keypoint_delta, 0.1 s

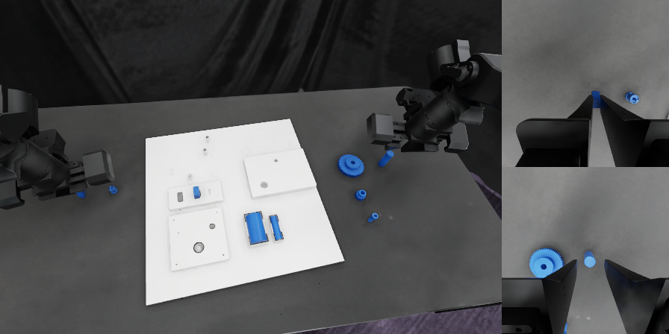R 349 464 348, 2 98 21, 99 0 -11, 33. L -344 495 245, -7 98 19, 94 0 34, 6. Camera 537, 3 85 53, 100 -4 0

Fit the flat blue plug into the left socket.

R500500500495500500504500499 L529479506495500499507500504
